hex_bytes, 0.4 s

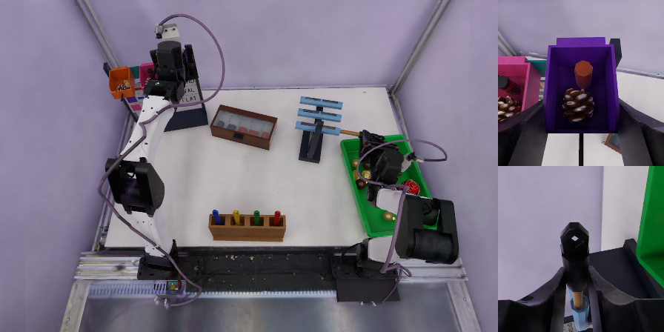R 373 807 554, 21 20 96, -6 98 -20, 22. L -243 644 718, -18 33 93, 98 0 20, 66. Camera 973, -2 88 48, 100 3 0

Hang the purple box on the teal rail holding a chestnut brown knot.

7FF7EC80280B7FE83CFFF7EF8018018007F8802B70
